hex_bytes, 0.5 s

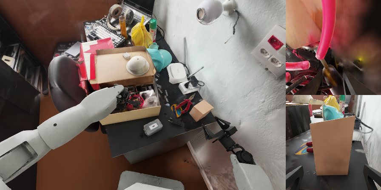R 364 733 264, -49 4 87, 87 0 49, 88. L -127 738 386, -11 96 26, -30 21 -93, 29. Base. Head 10 59. Camera 790, 0 86 51, 100 0 0

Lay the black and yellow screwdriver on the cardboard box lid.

80080080080080080003181382380C7E780380AEEF800800800800800
